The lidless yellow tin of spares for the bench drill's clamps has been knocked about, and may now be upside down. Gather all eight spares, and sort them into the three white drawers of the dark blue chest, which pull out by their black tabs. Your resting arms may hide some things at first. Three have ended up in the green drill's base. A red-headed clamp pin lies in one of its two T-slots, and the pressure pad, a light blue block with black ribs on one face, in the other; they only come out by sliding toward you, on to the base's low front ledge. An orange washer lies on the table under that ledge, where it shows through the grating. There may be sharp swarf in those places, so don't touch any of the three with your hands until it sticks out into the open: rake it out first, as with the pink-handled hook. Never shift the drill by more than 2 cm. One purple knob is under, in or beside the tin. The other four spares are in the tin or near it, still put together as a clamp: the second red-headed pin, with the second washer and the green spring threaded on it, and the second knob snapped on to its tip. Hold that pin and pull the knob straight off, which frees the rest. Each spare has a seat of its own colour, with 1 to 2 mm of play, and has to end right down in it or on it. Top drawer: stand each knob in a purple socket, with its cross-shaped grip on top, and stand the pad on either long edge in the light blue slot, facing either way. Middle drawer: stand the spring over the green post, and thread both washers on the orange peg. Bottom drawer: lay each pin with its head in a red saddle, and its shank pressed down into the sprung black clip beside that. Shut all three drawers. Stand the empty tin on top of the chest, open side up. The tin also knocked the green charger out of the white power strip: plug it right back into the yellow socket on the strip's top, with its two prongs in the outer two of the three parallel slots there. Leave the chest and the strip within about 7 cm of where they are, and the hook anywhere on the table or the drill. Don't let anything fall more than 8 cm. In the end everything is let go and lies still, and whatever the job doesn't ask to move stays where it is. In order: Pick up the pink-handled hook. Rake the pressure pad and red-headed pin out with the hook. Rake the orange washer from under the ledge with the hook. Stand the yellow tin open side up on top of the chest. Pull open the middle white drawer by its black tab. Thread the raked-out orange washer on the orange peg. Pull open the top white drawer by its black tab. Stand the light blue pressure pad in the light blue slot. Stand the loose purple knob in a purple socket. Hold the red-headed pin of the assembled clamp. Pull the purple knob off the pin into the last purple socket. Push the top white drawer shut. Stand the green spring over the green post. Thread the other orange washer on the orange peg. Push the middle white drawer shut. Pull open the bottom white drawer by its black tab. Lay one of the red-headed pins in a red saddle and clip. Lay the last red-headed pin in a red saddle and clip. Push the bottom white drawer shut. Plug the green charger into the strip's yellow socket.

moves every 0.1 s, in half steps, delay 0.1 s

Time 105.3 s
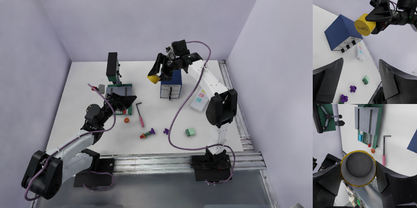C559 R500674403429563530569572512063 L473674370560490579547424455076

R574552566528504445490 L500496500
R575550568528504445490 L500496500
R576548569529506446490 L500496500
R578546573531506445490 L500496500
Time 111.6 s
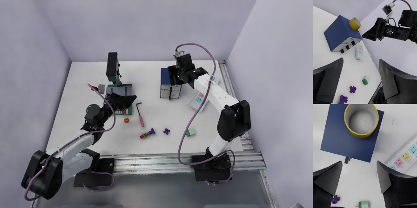C559 R533687406485569570597496525068 L473674370560489579547424454076

R502524427528516500490
R500514443526514501500
R495514455531518505482
R494522462536522507482
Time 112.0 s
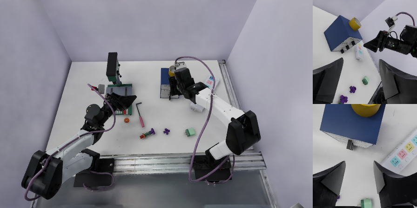C559 R532692395488564576597493522054 L473674370560489579547424454076

R495544447537524509486
R495532459532522507500
R494530485537526513490
R490534506542528517490
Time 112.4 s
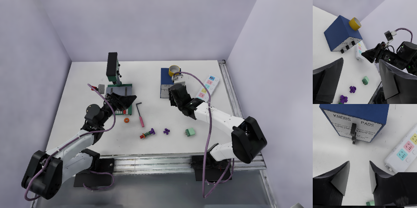C559 R530700387491555583598490517038 L473674370560489579547424454076

R489552504543528519493
R487554517534524515500
R488532535529522515500
R489508545528520516500
